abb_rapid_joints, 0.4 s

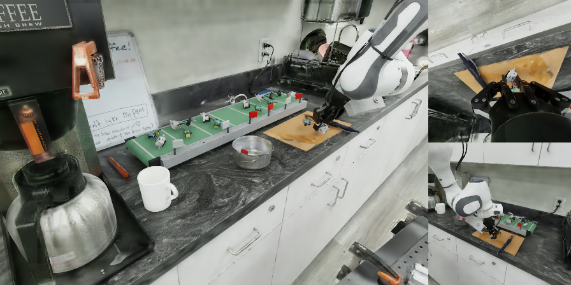R joints -29 11 16 -145 -1 177 -7, 537 -114 34, 35 -5 -94, 13 99 0, 33. Camera 46 625 425, 75 -45 -49, -52 -86 -1
MoveAbsJ [-28.7,11.4,15.8,-145.1,-1.0,177.3,-7.0], vmax, fine, tool0;
g_MoveTo 32.9;

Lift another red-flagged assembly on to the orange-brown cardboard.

MoveAbsJ [-28.0,13.4,15.5,-142.8,-2.0,177.1,-6.6], vmax, fine, tool0;
g_MoveTo 0.0;
